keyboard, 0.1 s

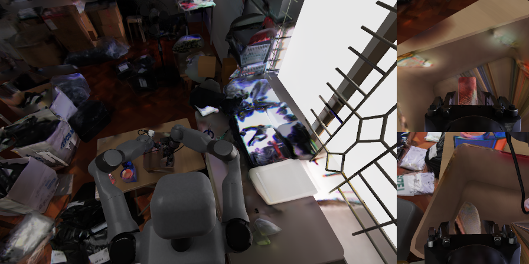R -255 1146 654, -39 91 -16, -39 0 92, 61. L -345 1195 831, 4 85 52, 96 12 -27, 46. Camera 1223, -2 78 63, 100 2 0

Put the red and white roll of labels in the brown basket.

R> r16 L> d1
